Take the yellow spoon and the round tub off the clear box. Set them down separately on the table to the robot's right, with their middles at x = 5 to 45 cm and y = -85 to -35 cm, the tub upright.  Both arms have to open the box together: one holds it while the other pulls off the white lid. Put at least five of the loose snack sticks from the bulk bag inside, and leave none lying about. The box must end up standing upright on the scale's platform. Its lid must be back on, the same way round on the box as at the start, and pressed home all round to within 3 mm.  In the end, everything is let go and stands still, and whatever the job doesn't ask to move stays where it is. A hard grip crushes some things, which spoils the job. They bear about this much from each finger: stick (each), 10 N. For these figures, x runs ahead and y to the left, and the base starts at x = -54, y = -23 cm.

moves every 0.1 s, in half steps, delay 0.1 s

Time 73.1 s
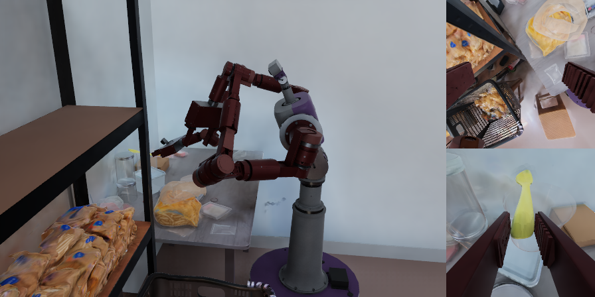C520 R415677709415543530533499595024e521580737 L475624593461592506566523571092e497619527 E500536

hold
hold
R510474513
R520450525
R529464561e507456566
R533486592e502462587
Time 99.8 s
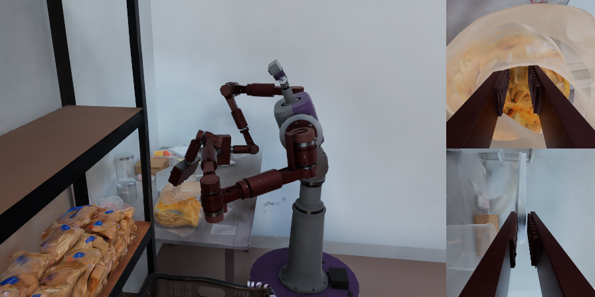C520 R469685744401496484504400501009e509613792 L448698644462591518543500590014e490645542 E500536

hold
hold
hold
hold
L504488497
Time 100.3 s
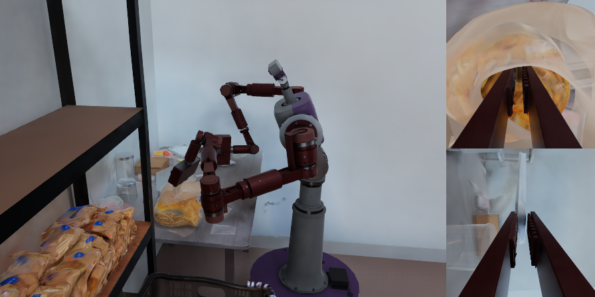C520 R469685744401496484504400501009e509613792 L447698644462591518543500590006e490645542 E500536

L509474495
L519454491
L525440488e498490500
L513462494e498500502
L504492499
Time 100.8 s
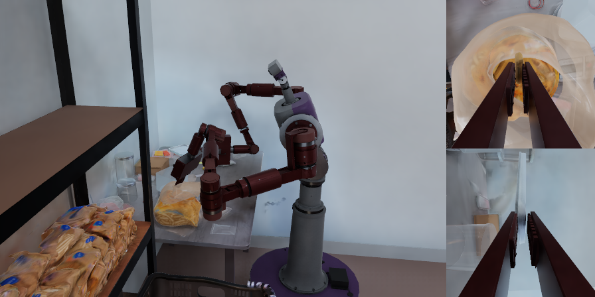C520 R469685744401496484504400501009e509613792 L451689642462591518543500590006e490643542 E500536

hold
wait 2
L501474510498500498500
L503450520497500494500
L492462562494500487500
L485484597491500479500
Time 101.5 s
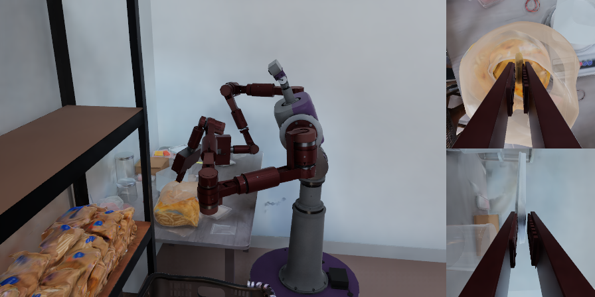C520 R469685744401496484504400501009e509613792 L452683646466593516543500590006e487639549 E500536

L483490613489502477500
L485492613489502477500
L485494613489500477500
L485494611489500477500
L485502611489500477500
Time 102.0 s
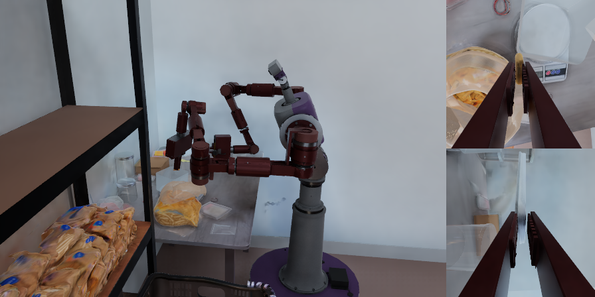C520 R469685744401496484504400501009e509613792 L446681674487599506543500590006e481629584 E500536

L487510609491500477500
L494550572494500487500
L502590530497500494500
L501606508
L502608502
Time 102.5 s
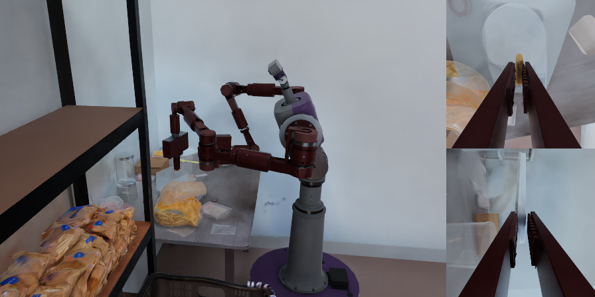C520 R469685745401496485504400501009e509613793 L445694694501600500544500590006e486630614 E500536

L502590500
L502572498
L500538498500500500512
L500508500500500500512
hold
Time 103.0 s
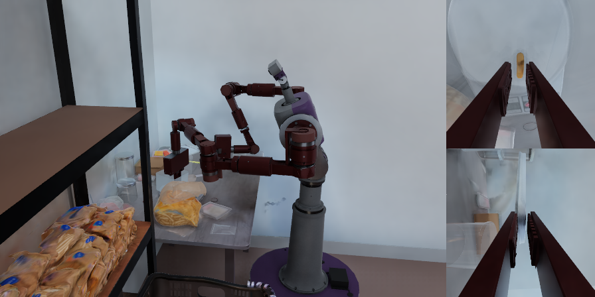C520 R469685745401496485504400501009e509613793 L445712693501600500544500590016e486640613 E500536

hold
hold
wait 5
L500466500
L500434498
L498408498
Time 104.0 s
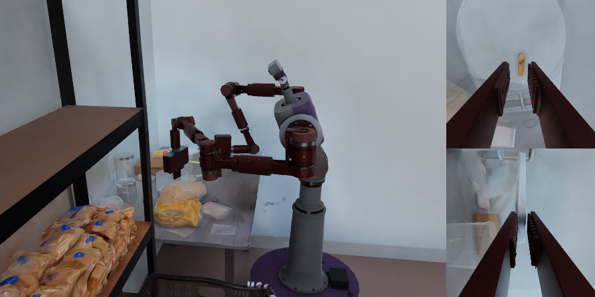C520 R469685745401496485504400501009e509613793 L444708693501600500544500590018e486637613 E500536

L498392498
L502402469500516502500
L505422439500532502500
L505454410500542500500
L507480392500550500500e477498382
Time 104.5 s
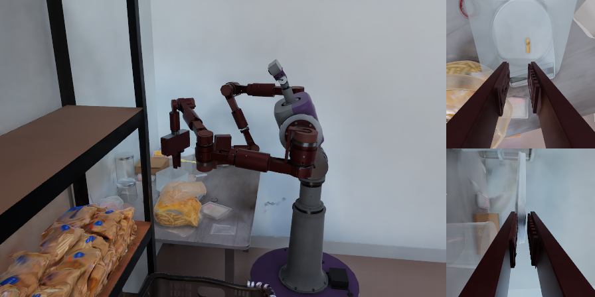C520 R469685745401496485504400501009e509613793 L446685685500600500559500581018e483627604 E500536

L509486383500552500500e484502377
L510486385500550500500
L507488384500550500500
L510488385500552500500
L508498400500544500500
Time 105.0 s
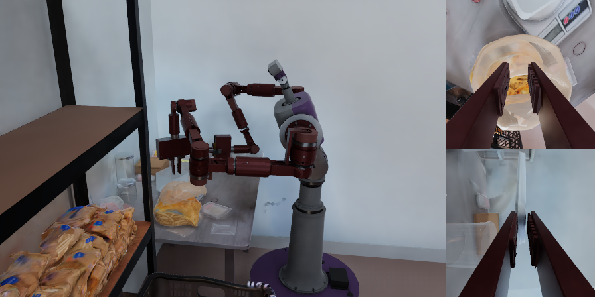C520 R469685745401496484504400501009e509613793 L448680655500600500591500541018e480628575 E500536

L506508414500538500500
L503532451500520500500
L502554484
L501534496
L502508500
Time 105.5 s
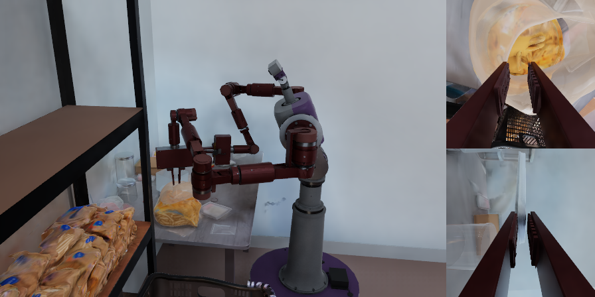C520 R469685744401496484504400501009e509613792 L450687640501600500598500520018e483634559 E500536

hold
hold
L499526496
L499552492500502500500
L501550494
L501538496
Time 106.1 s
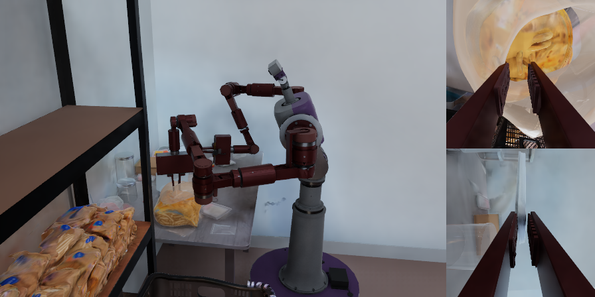C520 R469685744401496484504400501009e509613792 L450694639500600500598500519018e483637558 E500536

L500532498
L500528500
L500514500500500500489
L500504500500500500489
hold
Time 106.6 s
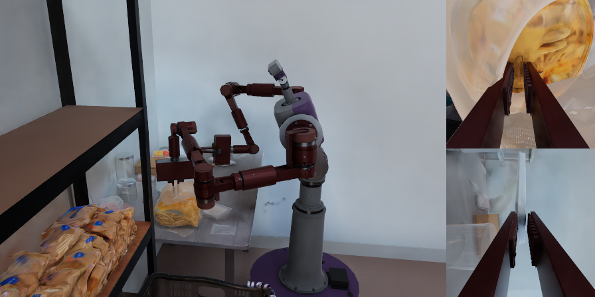C520 R469685744401496484504400501009e509613792 L449700639499600500598501520008e484641557 E500536

hold
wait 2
L502488500500500500508
L502476500
L500456500
L500440500
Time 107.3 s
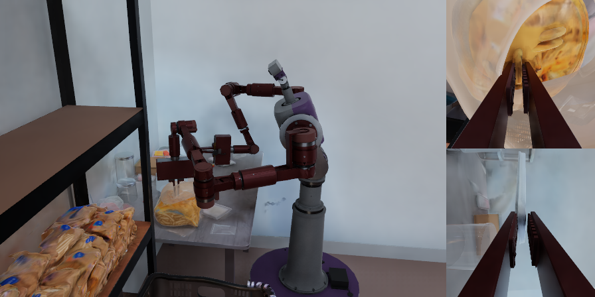C520 R469685744401496484504400501009e509613792 L450697638500600500598500519006e484640557 E500536

L500462500
L500490502
hold
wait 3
L498472502
L497446506
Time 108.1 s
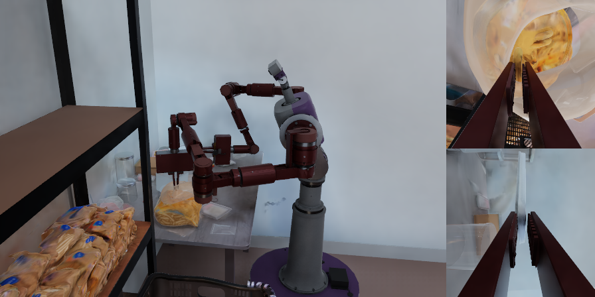C520 R469685744401496484504400501010e509613792 L450689638500600500598500520006e483635559 E500536

L484454547
L471472583
L469486597
L470492601
L470494601
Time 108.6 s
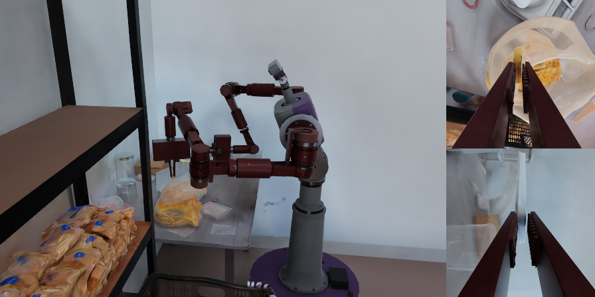C520 R469685744401496484504400501010e509613792 L444681655500600500598500520006e481628576 E500536

L468496601
L470494601
L471494599
L473510595
L474526592
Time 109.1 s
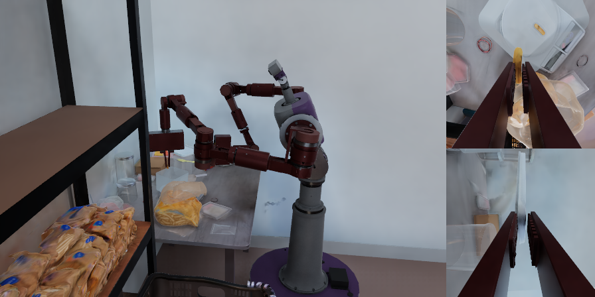C520 R469685744401496484504400501010e509613792 L435681681500600500598500520006e484623606 E500536

L487560554
L501590520
L501602504
L500602500
L502584498
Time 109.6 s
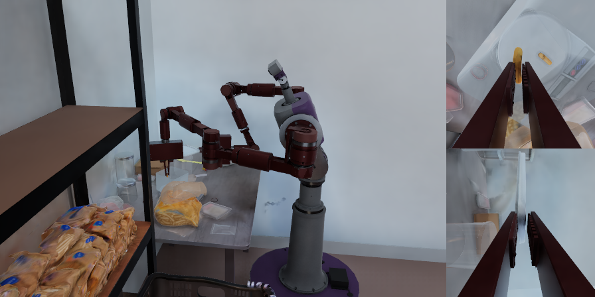C520 R469685745401496485504400501010e509613793 L433700692500600500598500519006e489631622 E500536

L502566498
L500534500500500498514
L500508500500500500512e500494502
Le497490494
hold
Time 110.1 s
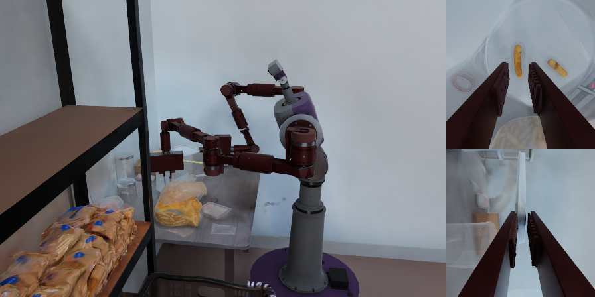C520 R469685745401496485504400501010e509613793 L433712692501600500598499519019e490637622 E500536

hold
hold
hold
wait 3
L500468500
L500438500
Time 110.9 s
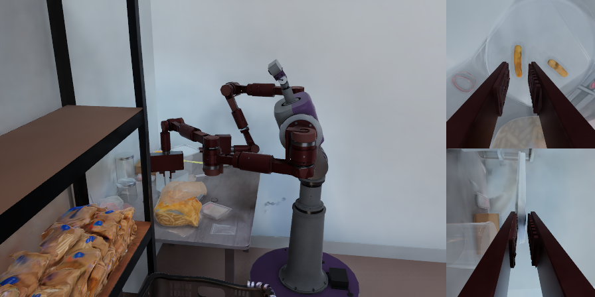C520 R469685745401496485504400501010e509613793 L433711692500600500598500519019e489635621 E500536

L498412500
L500396498
L506408487500486500500
L513424476500472500500
L517454461500460500510
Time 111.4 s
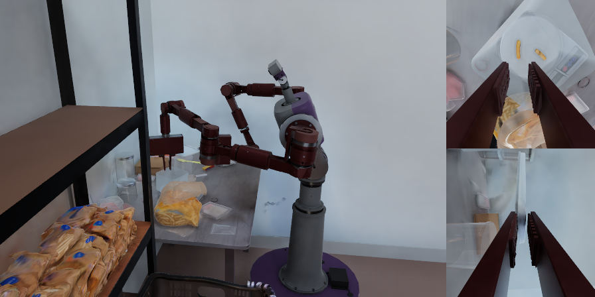C520 R469685745401496485504400501010e509613793 L434689690500600500596500527019e488624618 E500536

L519476453500452500510
L523486448500450500500e476484419
L523492448500448500500e481486422
L523492448500448500500
L523492450500448500500
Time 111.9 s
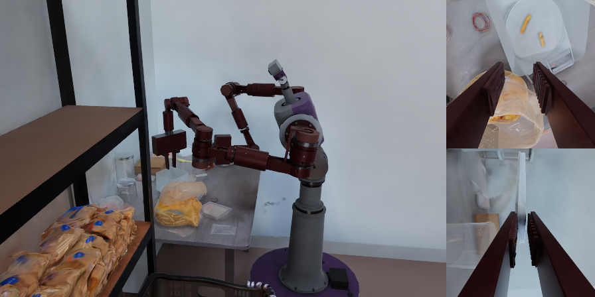C520 R469685745401496485504400501010e509613793 L440683678500600499573500569028e482620599 E500536

L525492450500448500500
L525494448500448500500
L525494448500448500500
L525494448500446500500
L523494450500448500500
